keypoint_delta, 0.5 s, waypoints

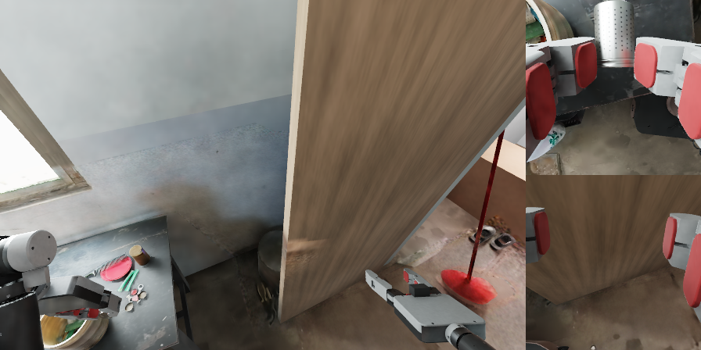R 411 758 306, 0 67 74, 100 -2 1, 106. L -462 757 199, 0 99 11, 99 -1 12, 31. Base. Camera 921, 0 70 72, 100 0 0

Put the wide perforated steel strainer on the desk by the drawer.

R500501500499498500499499501 L532567449519496493541495554 B500500501
